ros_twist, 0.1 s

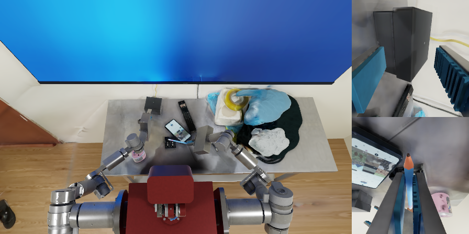R 390 -104 89, 15 57 -81, -97 24 -1, 7. L 584 130 81, 89 -12 -44, 44 -5 90, 46. Camera -36 -6 1311, 44 -2 -90, -2 -100 1

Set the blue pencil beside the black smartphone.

right_twist: {linear: {x: -0.005, y: 0.013, z: 0.002}, angular: {x: 0.00, y: 0.00, z: 0.00}}
right_gripper: {position: 0.001}
left_twist: {linear: {x: 0.000, y: 0.000, z: 0.000}, angular: {x: 0.00, y: 0.00, z: 0.00}}
left_gripper: {position: 0.046}
